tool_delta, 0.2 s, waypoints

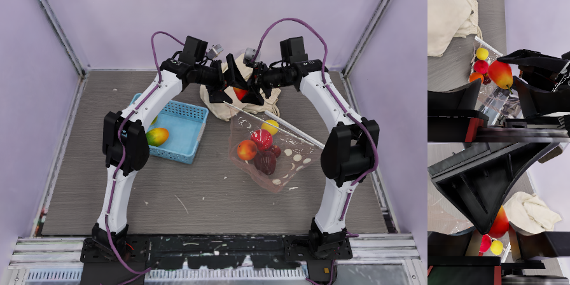R 105 719 627, -84 49 23, 22 -8 97, 58. L 78 714 618, 84 51 21, 54 -84 -12, 88. Camera 943, 0 86 52, 100 0 0

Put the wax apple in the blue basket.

R499500500500500500481 L503500514502502499501
